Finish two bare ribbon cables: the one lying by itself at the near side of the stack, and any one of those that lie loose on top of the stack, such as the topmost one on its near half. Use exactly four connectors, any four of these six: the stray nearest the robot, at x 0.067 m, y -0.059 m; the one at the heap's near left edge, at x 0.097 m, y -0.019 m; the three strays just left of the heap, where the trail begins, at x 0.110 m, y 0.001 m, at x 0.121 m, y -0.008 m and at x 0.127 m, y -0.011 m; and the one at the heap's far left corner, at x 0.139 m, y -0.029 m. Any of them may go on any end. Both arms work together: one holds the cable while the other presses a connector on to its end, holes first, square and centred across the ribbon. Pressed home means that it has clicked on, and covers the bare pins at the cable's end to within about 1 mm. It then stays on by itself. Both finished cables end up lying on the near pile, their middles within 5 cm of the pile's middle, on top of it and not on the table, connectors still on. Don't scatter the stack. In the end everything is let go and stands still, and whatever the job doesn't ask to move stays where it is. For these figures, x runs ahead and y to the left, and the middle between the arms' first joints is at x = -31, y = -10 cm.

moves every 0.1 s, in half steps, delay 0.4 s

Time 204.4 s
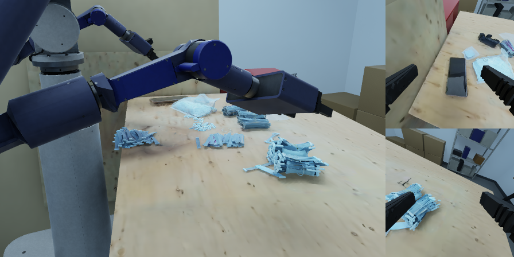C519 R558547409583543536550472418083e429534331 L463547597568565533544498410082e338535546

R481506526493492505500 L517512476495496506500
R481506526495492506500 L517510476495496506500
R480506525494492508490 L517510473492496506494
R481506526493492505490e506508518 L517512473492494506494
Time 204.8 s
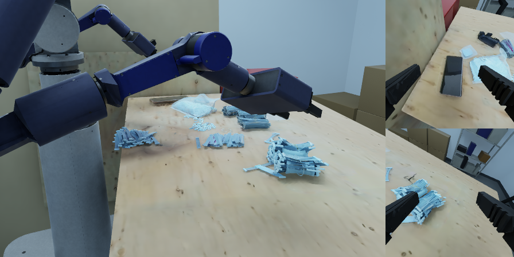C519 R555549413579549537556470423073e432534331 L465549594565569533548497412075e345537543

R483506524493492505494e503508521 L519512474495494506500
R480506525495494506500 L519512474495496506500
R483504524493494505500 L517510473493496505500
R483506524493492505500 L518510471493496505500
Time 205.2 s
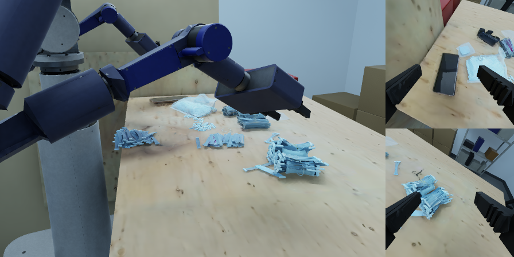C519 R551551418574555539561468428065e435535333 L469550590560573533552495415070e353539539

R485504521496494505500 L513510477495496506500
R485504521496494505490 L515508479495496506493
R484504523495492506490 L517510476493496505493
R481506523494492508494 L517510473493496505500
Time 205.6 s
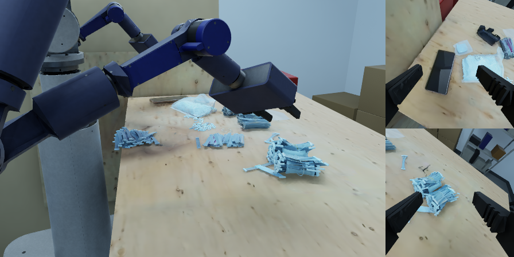C519 R548553422569561539566467432063e437537336 L473552585556577532556494418070e361540535

R481504526493492505500 L517510473495496506500
R481504526493492505500 L519510474495496506500
R481506526493494505500 L517510473492496506500
R485504521496494505500 L513508477493498505500
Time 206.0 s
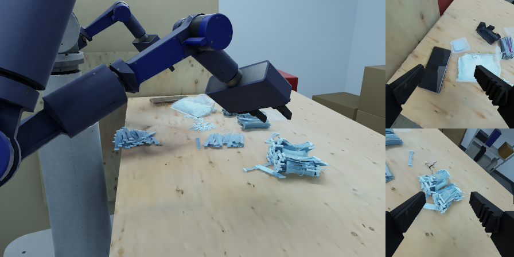C519 R545555425565565539570468437055e440538339 L475554581552579532559493420064e367540533

R485504521496494505489 L515508479496496505493
R484504523493494505489 L516510474495496506493
R481504526495492506494 L517510473494496508500
R481504526495492506500 L519510474495496506500
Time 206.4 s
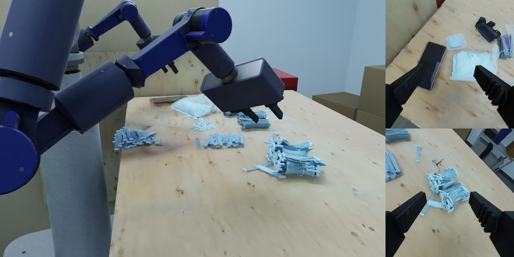C519 R542556429561569538574467441054e443540342 L479555577548582530562492422063e373540530

R480506525493492505500 L517510473493496505500
R481506526493492505500 L517510473493496505500e526500506
R485502521496494505500 L513508477496496505500e521502515
R485502521496494505490 L514508480495498506494
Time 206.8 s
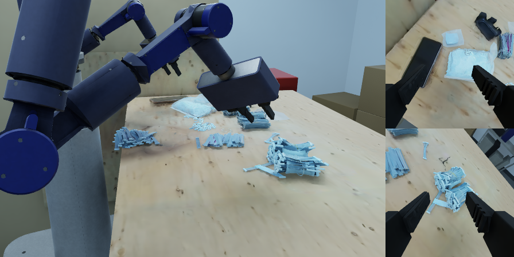C519 R538557433556574537578468447045e446541346 L482557573543585529566492425058e379539528

R484506523495492506490e520504516 L516510474494496508494
R481504526495492506494e523504519 L518508471495496506500
R481504526493492505500 L517508473495496506500e524500509
R481506526493492505500 L517510473493496505500e526500516
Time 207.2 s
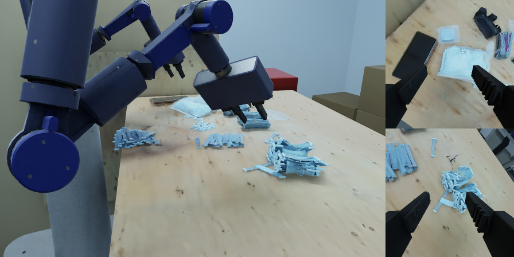C519 R535559437550579535582469452039e449542351 L486559568539588527570491429054e385539528

R481504526495492506500 L517510476495496506500
R485502521496494505500 L512508479495498506500
R485502521496494505489 L513506477496498505493
R483506524495492506489 L515508476495496506493e523498513
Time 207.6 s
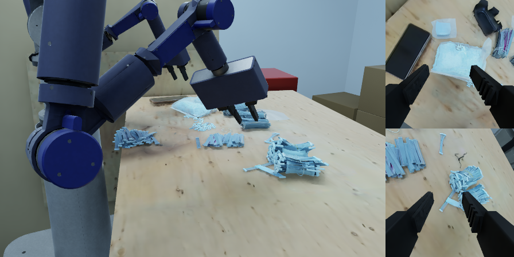C519 R532561440546582533585470457036e453542355 L489560564535590525573491432052e390538528

R481506526495492506494 L517510473493496505500e526500519
R481504526493492505500 L517510476495496506500
R481504526493492505500 L516510474494496508500
R480504528495492506500 L517508473493496505500
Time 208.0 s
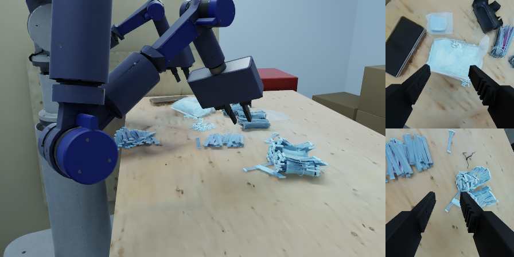C519 R529563444540586531589473463027e456543360 L492562559531592523576491436047e396537528

R485504521496494505500 L512506479496498505500e519498515
R485502521496494505490 L512506479495498506493e522500523
R483504524495492506490 L515508479495496506494
R481504526493492505494 L516510474495496506500
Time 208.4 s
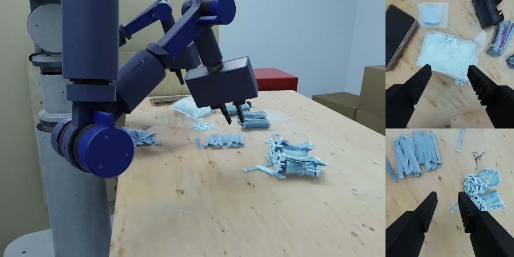C519 R525564448535590528591475468026e458543365 L496564555526594520579491439046e401537530

R481504526493492505500 L516510471495496506500
R480506528495492506500 L516508471495496506500e527494514
R481506526495492506500 L517508473492496506500e528494520
R485502521496494505500 L511508483495498506500
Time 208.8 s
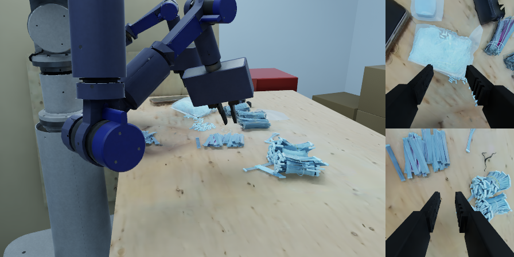C519 R522566452530592524594477474017e461543371 L499565551522596518581492442041e406535532

R485502521496494505500 L511506480496498505500
R481504523495492506500 L513508475495496506500
R480504528495492506500 L516508474495496506500e525492513
R480504528493492505500 L516508474495496506500e526492519
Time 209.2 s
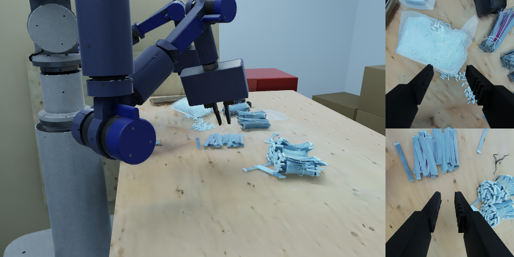C519 R520567455525594522595480478017e462543375 L502567548518597515584493445041e411534533

R481506526493490505500 L515510476495496506500
R481504526495490506500 L516510474495496506500
R485502521496494505500 L512506479495498506500
R484504523496494505500 L509506479495498503500e519494515
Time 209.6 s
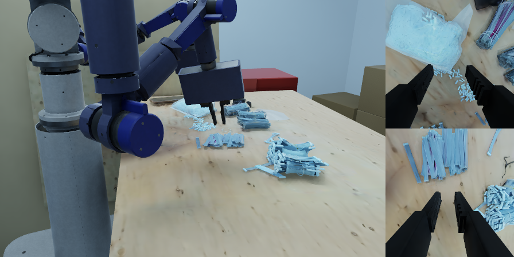C519 R516569459520597517597483483017e464542380 L505568543514598512586494449041e415532533

R481508526495492506500 L510510475495496503500e518494520
R481508526495492506500 L512514476495496506500
R481508526495492506500 L512514476495496506500
R480508528495492506500 L513512475495498506500
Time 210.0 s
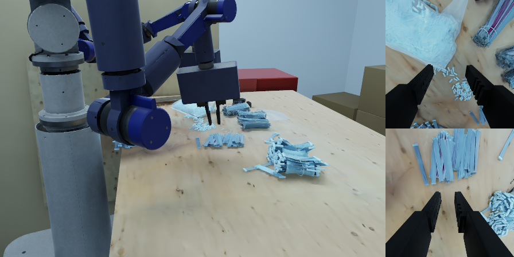C519 R513570462515598514598487488017e466541385 L508569539511599509588494453041e420530534

R480508528493492505500 L513512475495498506500e524488512
R484504523496494505500 L509508479496498505500e519492518
R488506521497494503500 L506510484497498503500
R487512523497494503500 L506514484497498503500
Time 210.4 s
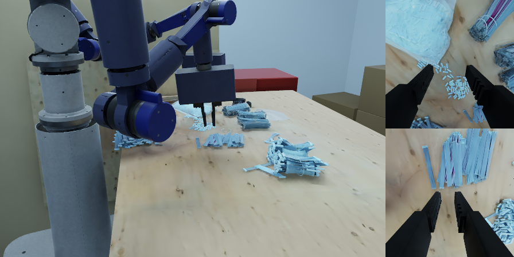C519 R509573467509599508599492494017e467539391 L512572534506600505590496456041e424528536

R487512523496494505500 L505514481496500505500
R488510521496494505500 L504512483497500503500
R489508520497494503500 L503510484497498503500e510496516
R489508517 L501510486e512496520
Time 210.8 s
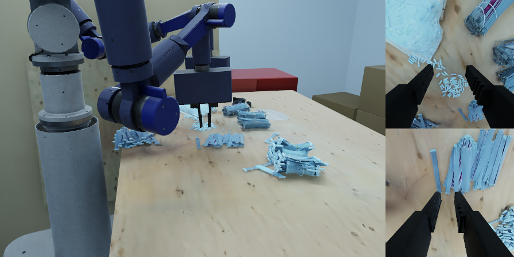C519 R507575469506600505600495497017e468538395 L513574532505600504591497458041e427526537

R489508517500496503500 L502510491500500503500
R489508517500496503500 L502510488
R492506516499496502500 L502506488497500503500
R491504514 L502506488e510496513
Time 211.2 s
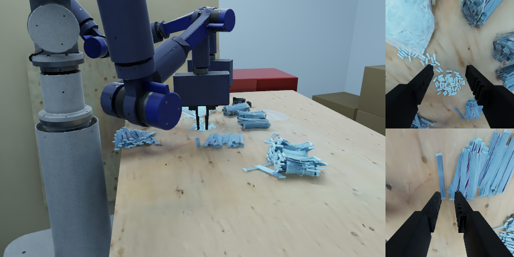C519 R505578472503600502600497500017e469537398 L515576528503600501592498460041e429525538

R493502512499496502500 L500506490e510496516
R493504512 L499508494500500503500
R494502513502496501500 L499506492
R493502512 L499504492
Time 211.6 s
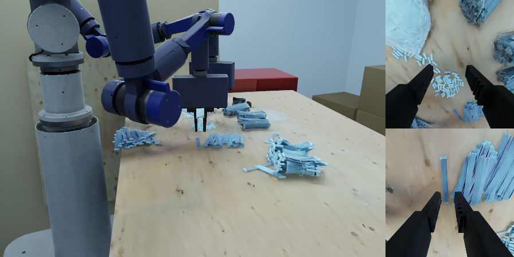C519 R504580474501600500600499501017e469537400 L516577526502600500592498461041e430524539

R494502511499496502500 L499506492497500503500
R495500509 L498504493e506498515
R495498509 L497504495e502502517
R496498507 L493508499
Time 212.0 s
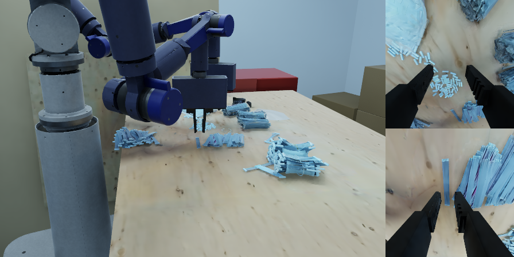C519 R504581475500600499600500503017e469536401 L516579526501600501592499462041e432524541

R496498507 L493508496
R497498503 L493508496
L493508496
L495506496
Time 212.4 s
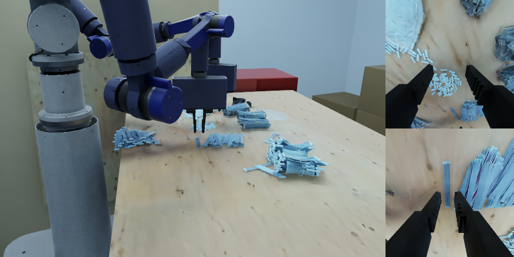C519 R503581476500600498600501504017e469536402 L517579525501600500592499462041e432523542

L495506496e499502514
L493508496e499504517
L493508499
L494506498
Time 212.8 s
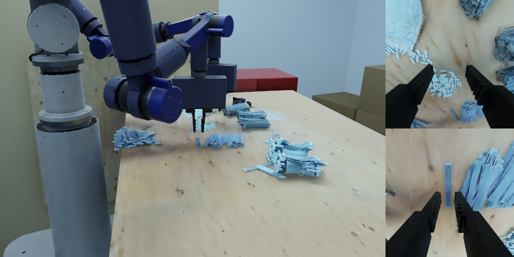C519 R503581476500600498600501504017e469536402 L517579525501600500592499462041e432524543

L495504496
L495502496
L495502496
L495502496
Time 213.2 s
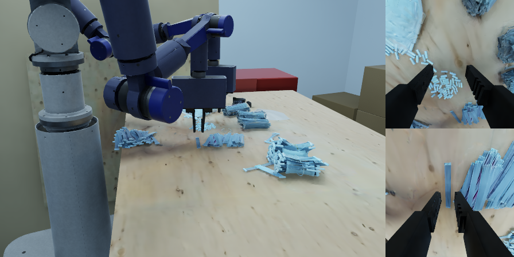C519 R503581476500600498600501504017e469536402 L516580526501600500592499462041e432524545

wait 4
R500502500 L500504500500500500479
R499504502 L499506502500500500479
L499506502500500500489
R500504500 L497506500
R500504500 L499506502
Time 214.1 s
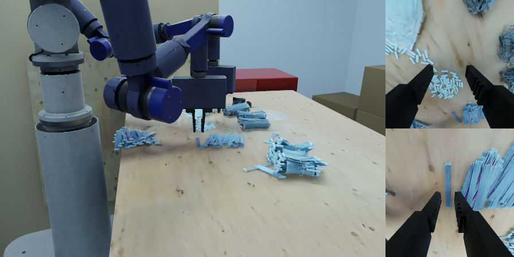C519 R503581476500600499600500504017e469536402 L516581525501600500592499462027e432524545

R500504500 L499508502
R500506500 L499508502
R500508500 L497506500e499502514
R500506500 L497506500e499502514
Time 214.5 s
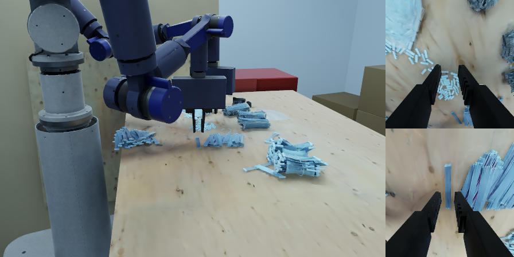C519 R503581476500600499600500504017e469536402 L515582525501600500592499462021e431525545

R498506499 L499506504
R497506500 L499506502
R499506502 L499506502
R500508500 L499506502
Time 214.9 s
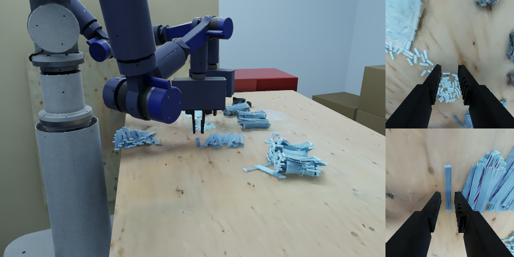C519 R503582477500600499600500504017e469536402 L515584525500600500592499461021e431525546

R500508500 L499506502
R500508500 L499508502
R498506499 L497508503
R498506499 L496506502
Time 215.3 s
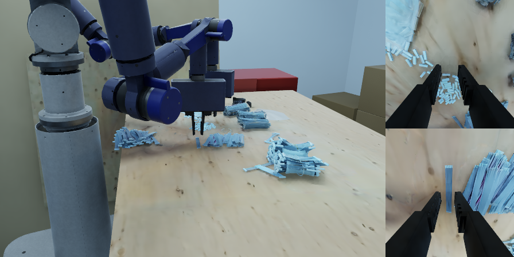C519 R502583477500600499600501505017e468536402 L515584525501600499592499462021e431525547

R500508500 L497506500
R500508500 L499506502
R498508499 L499506502
R500508500 L500506500
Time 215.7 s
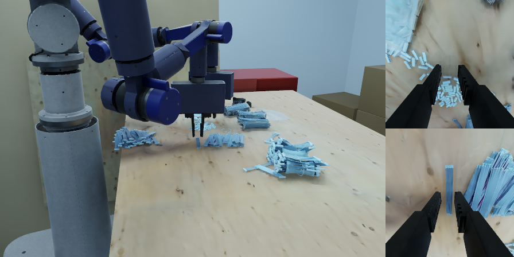C519 R502585477499600499600501505017e468536401 L514586526501600500592499462021e430525547

R500506500 L500506500
R500506500 L500506500e501500511
R500508500 L500504500e501500511
R500508500 L500504503
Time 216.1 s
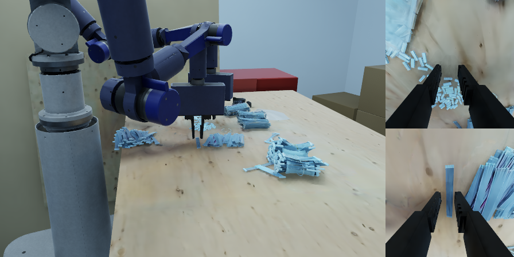C519 R502586477499600499600501505017e468536401 L514587526501600499592499462021e430526547

L499506502
L499508502
L500506500
L500506500
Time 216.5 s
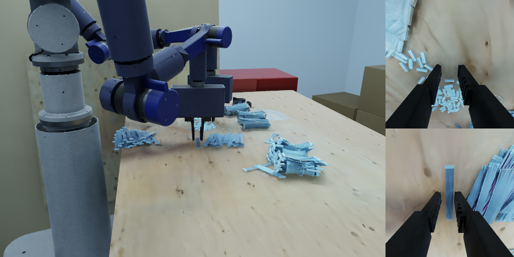C519 R502588477500600499600501505017e467536401 L513589525500600499592499461021e429526548

L502506501
L502506501
L500500500
L500500500
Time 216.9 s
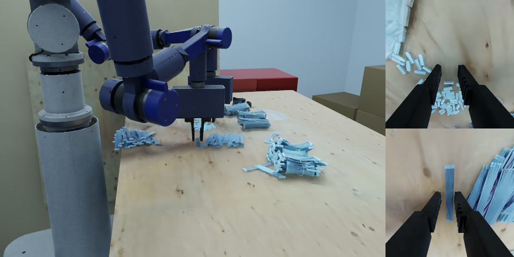C519 R502588477500600499600501505017e467536401 L514590526501600499592499462021e429526548

L500500500
L499498502
hold
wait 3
R503500500
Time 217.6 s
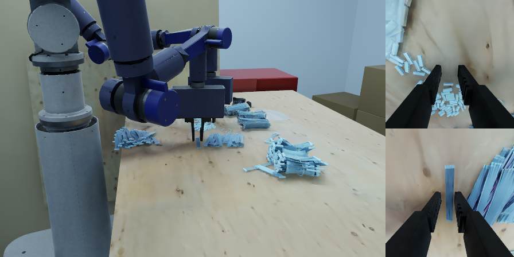C519 R502588477499600499600501505017e467536401 L514590526501600499592499462021e429526548

R506498499
R506498499
R503504500
R500506500
R500504500
R500506500
R500508500
R500504500
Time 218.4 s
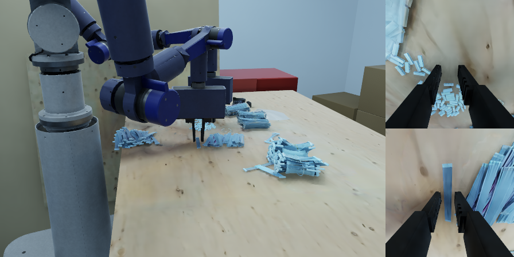C519 R503589477500600499600500504017e468536401 L514590526501600499592499462021e429526548

R500504500
R501506498
R501506498
R500500500
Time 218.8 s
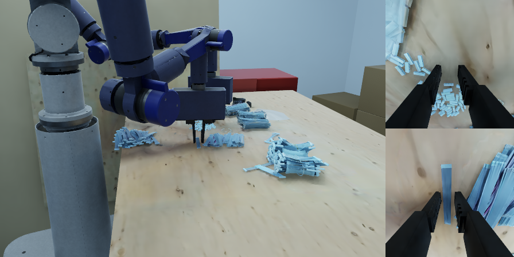C519 R503590477500600499600500504017e468537400 L514590526501600499592499462021e429526548

R500500500
R501500498
R501498498
R498496499
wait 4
L498498493
L496498489
L496500489
L495500491
L496500492
L496500492
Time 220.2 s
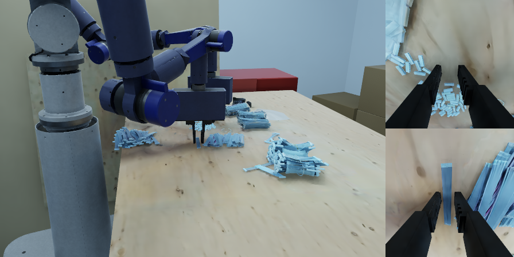C519 R503590477500600499600500505016e468537400 L513590526501600500592499462021e429526548

L498500490
L496500492
L498500493
L498500493
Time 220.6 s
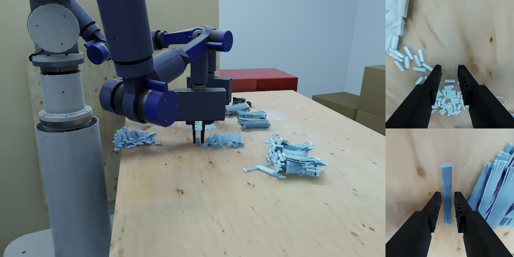C519 R503590477500600499600501505016e468537400 L513590524501600500592499462021e428527547

L498500493500498500500
L498500493
L496500492
L496500492
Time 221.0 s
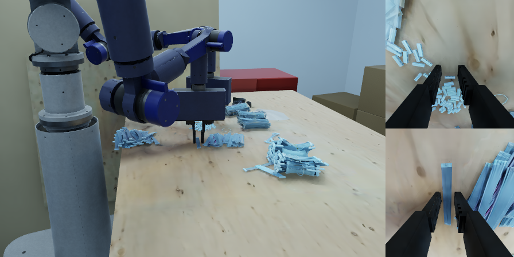C519 R503590477500600499600501505016e468537400 L512590523501600500592499462021e428527546

L498500490
L498500493e501500508
L499500494e501500508
hold
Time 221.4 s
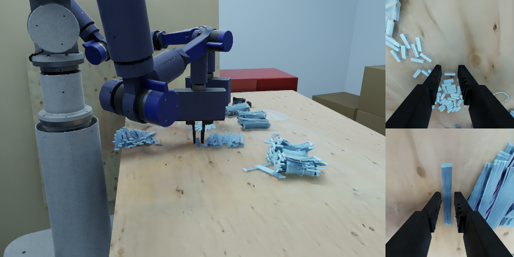C519 R503590477500600499600500505016e468537400 L512590521501600500593499462021e428527546

hold
hold
hold
L500500503
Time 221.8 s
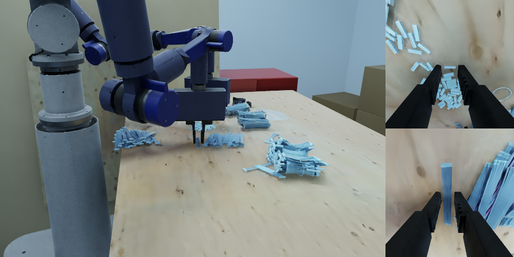C519 R503590477500600499600500505016e468537400 L511590520501600500592499462021e428527546

L501500506
L503498505
L502498504
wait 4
R500500500500500500491 L502500501500498500488
R500500500500500500491 L502500501500498500488
L501500498500500500493
hold
